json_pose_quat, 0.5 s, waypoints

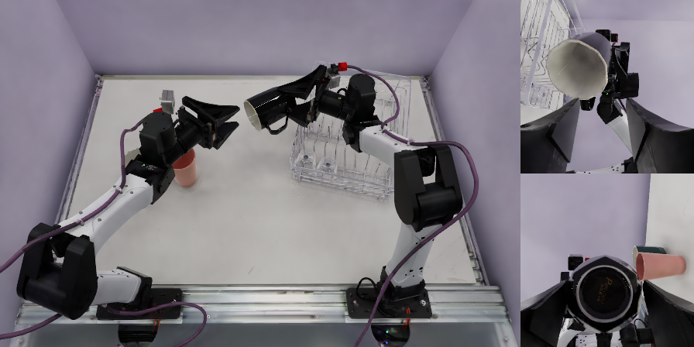R 450 -50 253, 48 87 -7, 0 -8 -100, 78. L 363 77 292, 78 -62 -11, 7 -9 99, 49. Camera -165 16 968, 49 -1 -87, 0 -100 1
{"right": {"position": [0.450, -0.050, 0.253], "rotation": [0.659, -0.710, 0.170, -0.182], "gripper": 0.078}, "left": {"position": [0.363, 0.077, 0.292], "rotation": [0.597, 0.675, 0.315, 0.297], "gripper": 0.049}}

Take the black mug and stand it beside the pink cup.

{"right": {"position": [0.438, -0.036, 0.260], "rotation": [0.703, -0.677, 0.150, -0.158], "gripper": 0.037}, "left": {"position": [0.365, 0.071, 0.304], "rotation": [0.626, 0.639, 0.322, 0.309], "gripper": 0.050}}
